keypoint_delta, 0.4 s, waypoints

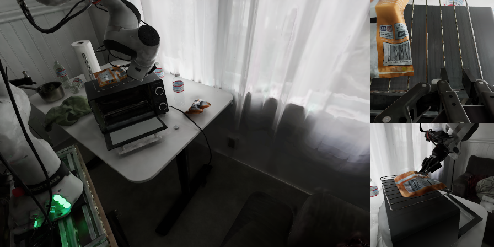R -244 397 857, -36 68 64, 88 0 48, 26. Camera 640, -5 63 77, 100 7 0

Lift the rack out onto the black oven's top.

R503516506526499516481499490
